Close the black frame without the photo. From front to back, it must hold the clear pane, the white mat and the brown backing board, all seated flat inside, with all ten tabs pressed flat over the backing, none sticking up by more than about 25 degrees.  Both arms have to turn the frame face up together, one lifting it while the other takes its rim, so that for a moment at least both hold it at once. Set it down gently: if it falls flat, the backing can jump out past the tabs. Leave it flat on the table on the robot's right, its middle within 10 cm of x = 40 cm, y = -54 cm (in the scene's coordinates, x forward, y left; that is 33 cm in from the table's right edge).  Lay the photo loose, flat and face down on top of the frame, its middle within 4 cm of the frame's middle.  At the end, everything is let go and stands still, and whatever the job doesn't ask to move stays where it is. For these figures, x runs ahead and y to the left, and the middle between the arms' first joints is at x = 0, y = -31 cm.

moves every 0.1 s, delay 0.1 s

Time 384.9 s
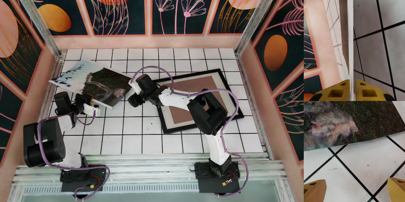C560 R480723387449573545566501575067 L425719382537548580481588456002

R530446500508509507500 L509465500503503495500
R538439496508510507500 L510448502507503494500
R529435504510510509500 L509455504507504495500
R532438502509510508500 L512459502504505495500
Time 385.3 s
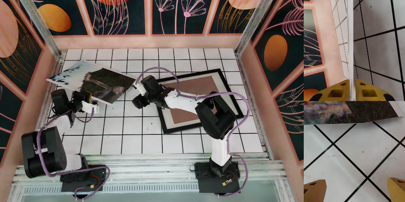C560 R488719383450573547569500572067 L425707382537543582484590459002

R536447498507511506500 L513462500502505494500
R544452492506512505500 L515453500503505494500
R537454496506511505500 L514458501504506495500
R537452496507512505500 L515458501503506495500
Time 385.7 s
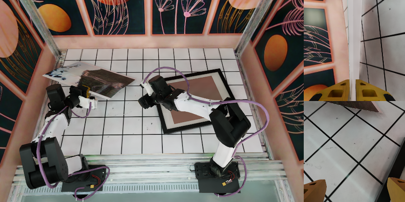C560 R498713378453572550573500568067 L425696382537541583489591460002

R540454496506513505500 L518460500501506494500
R547457491505514504500 L520453500502506494500
R540459495505512504500 L519459500503506495500
R540460495505513504500 L520460500502506494500
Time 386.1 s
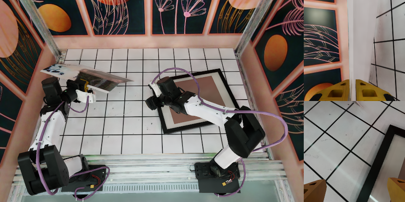C560 R507708374456572554578500563067 L427685383539539583493592460002

R542463493505513504500 L522462500499505492500
R550464488504515503500 L525455501499506491500
R541465492505513503500 L522461501501505493500
R541464492505513503500 L522464501499504492500
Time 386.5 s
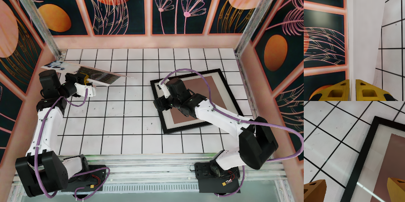C560 R517703370461572557583500556067 L431675383542538582500591458002

R544468490505514503500 L525466501496504491500
R551469486504515502500 L527459503495503490500
R542469489505513502500 L522467504497503492500
R542469489505513502500 L521475505493502491500
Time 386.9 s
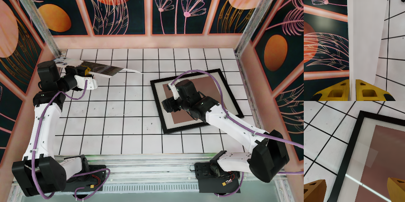C560 R528699366466572560587500549067 L437662383547536581507589456002

R545472487504514502500 L523481506490501489500
R552472484503515502500 L527474507489501487500
R542473487504513502500 L522477505493501490500
R542475486504513502500 L522478505492501489500
